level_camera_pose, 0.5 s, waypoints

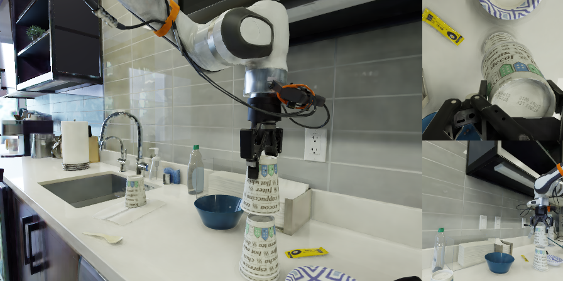R 112 116 514, 0 100 0, -66 0 -75, 65. Camera 341, 0 9 100, 100 -1 0
R528529378500600500434500425065

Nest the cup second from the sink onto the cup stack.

R528547379500600500434500425065
